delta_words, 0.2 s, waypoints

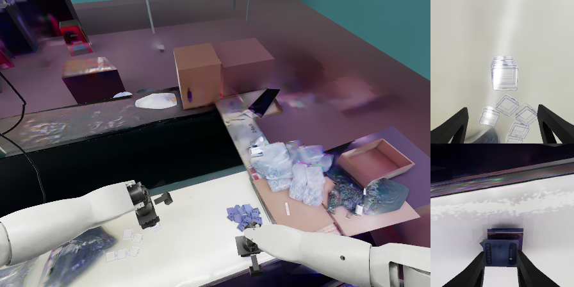R 133 952 217, 0 100 1, -99 0 -13, 31. L -260 850 312, 0 100 1, 48 1 -88, 67. Base. Camera 980, 0 77 63, 100 0 0

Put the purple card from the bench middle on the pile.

R left 2 down 1 near 2 tipaway 0 close 4 L tipaway 0 open 1 B500500500
